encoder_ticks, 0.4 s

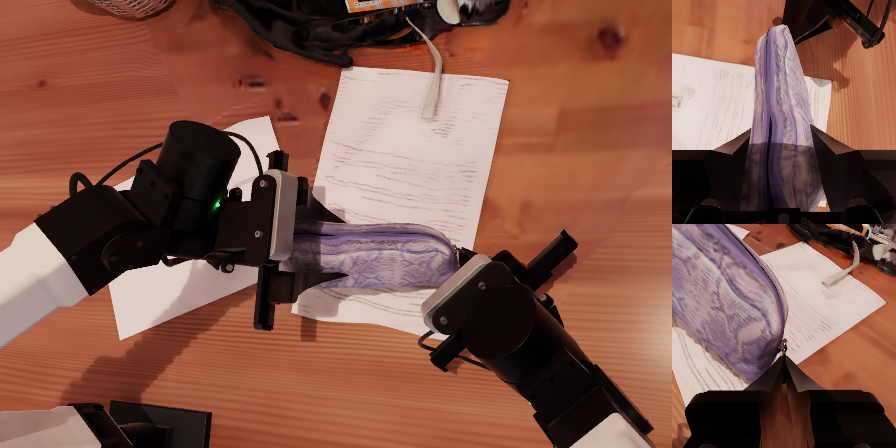R joints 42 79 13 32 1 -5, 236 -85 55, 61 56 -57, 70 -72 4, 2. L joints -36 92 61 -37 26 45, 235 36 110, -1 -55 -83, -100 0 1, 46. Camera 150 -250 744, 16 41 -90, 7 -91 -40
2530,2948,2198,2412,2063,1989,2,1636,3099,2747,1623,2345,2555,46

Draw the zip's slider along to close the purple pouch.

2439,2944,2296,2148,1921,1848,0,1690,3123,2546,1955,2491,2544,2
